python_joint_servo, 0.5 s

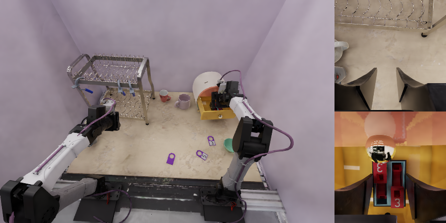R joints -7 112 92 -27 -9 -9, 510 -345 143, 69 8 -72, 10 -99 -1, 61. L joints -7 64 48 -25 -5 -4, 318 277 167, 75 -1 -66, -1 -100 0, 38. Camera -91 -47 801, 63 4 -78, 4 -100 -1
right.servo_j([-0.128, 1.950, 1.610, -0.477, -0.165, -0.152])
right.gripper.move(0.061)
left.servo_j([-0.115, 1.115, 0.844, -0.438, -0.081, -0.069])
left.gripper.move(0.038)

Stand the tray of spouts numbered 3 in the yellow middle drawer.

right.servo_j([-0.120, 1.952, 1.571, -0.432, -0.165, -0.143])
right.gripper.move(0.050)
